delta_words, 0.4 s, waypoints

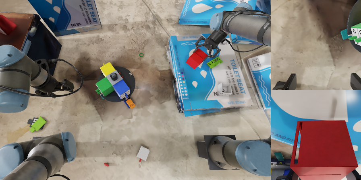R 410 736 483, -50 73 -47, 68 -1 -73, 77. L -350 654 204, 9 99 -5, 96 -8 26, 87. Camera 945, 1 94 33, 100 -1 0

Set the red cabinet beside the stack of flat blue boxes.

R left 115 up 103 near 9 tipaway 17 ccw 17 tipright 7 close 41 L right 0 open 1
